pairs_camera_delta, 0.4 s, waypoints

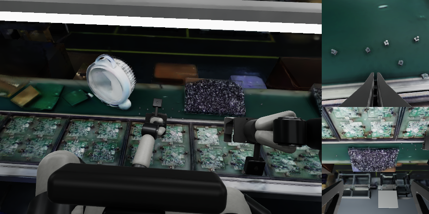R 243 72 594, 4 12 99, -100 -7 5, 89. L -14 49 1025, 11 -20 97, 99 12 -9, 4. Camera 826, 1 -66 -75

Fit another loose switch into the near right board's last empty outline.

L: position x=-1 y=-8 z=-9 rotation rx=-0.2 ry=+0.5 rz=+5.1 grip=-4
